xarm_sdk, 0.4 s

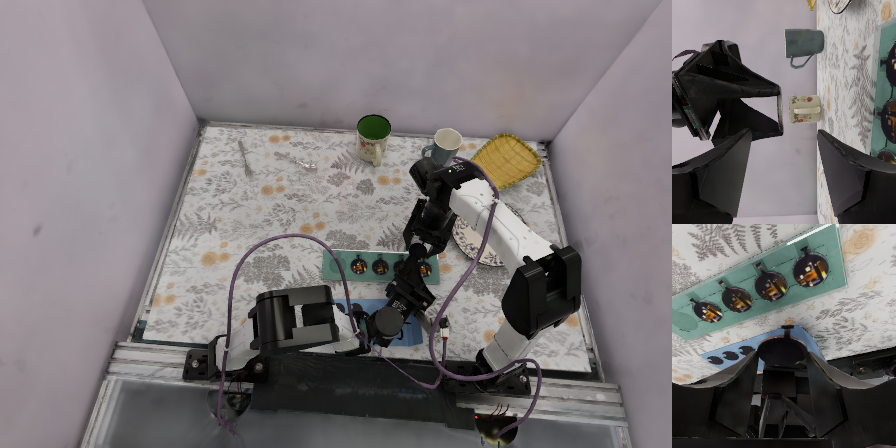R 271 -144 134, 2 0 -100, -41 -91 -1, 44. L 233 -125 121, 81 -59 -2, 0 4 -100, 63. Camera -100 44 937, 47 2 -88, 4 -100 0
right.set_servo_cartesian([270.7, -143.9, 133.9, -179.5, -0.9, -24.4])
right.set_gripper_position(407)
left.set_servo_cartesian([233.1, -124.9, 120.8, -91.0, 1.9, -126.0])
left.set_gripper_position(572)

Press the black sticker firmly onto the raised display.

right.set_servo_cartesian([270.8, -144.1, 133.9, -179.6, -0.9, -24.4])
right.set_gripper_position(346)
left.set_servo_cartesian([247.5, -140.3, 123.7, -89.7, 0.4, -124.7])
left.set_gripper_position(580)
